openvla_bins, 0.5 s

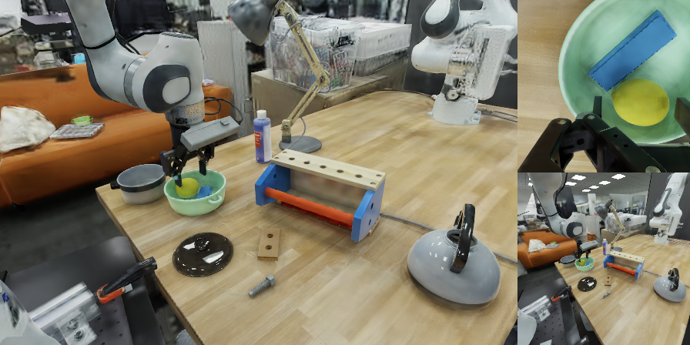R -175 14 800, -6 81 58, -70 38 -60, 70. Camera 446, -5 -88 -48

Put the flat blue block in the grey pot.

138 130 120 117 191 157 124
